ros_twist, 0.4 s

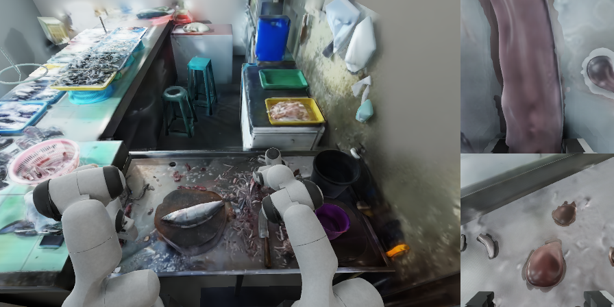R 789 -272 69, 40 -20 -89, -46 -89 -1, 65. L 300 572 12, -32 4 -95, -13 -99 0, 36. Camera -86 -12 1129, 68 2 -73, 4 -100 1

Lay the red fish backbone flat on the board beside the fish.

right_twist: {linear: {x: 0.001, y: 0.004, z: -0.003}, angular: {x: 0.00, y: 0.00, z: -0.01}}
right_gripper: {position: 0.068}
left_twist: {linear: {x: -0.001, y: 0.000, z: 0.000}, angular: {x: 0.00, y: 0.00, z: 0.00}}
left_gripper: {position: 0.035}
